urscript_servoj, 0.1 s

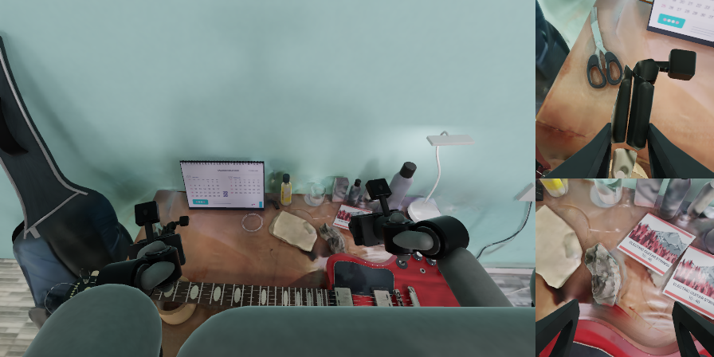R joints 24 35 -1 -140 34 62 15, 445 -183 152, 63 13 -77, 19 -98 0, 72. L joints 43 20 22 -149 36 59 19, 381 304 157, 67 19 -72, 29 -96 1, 28. Torso joints 616. Base. Camera 63 61 714, 69 0 -72, 0 -100 0
servoj([0.4256, 0.6108, -0.0259, -2.4455, 0.5981, 1.0739, 0.2556]) # right
rq_move(50) # right
servoj([0.7525, 0.3496, 0.3870, -2.6074, 0.6227, 1.0372, 0.3368]) # left
rq_move(176) # left
set_torso([0.616])
set_base([0.000, 0.000, 0.0000])

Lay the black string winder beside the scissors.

rq_move(52) # right
rq_move(194) # left
set_base([0.010, -0.001, 0.0000])
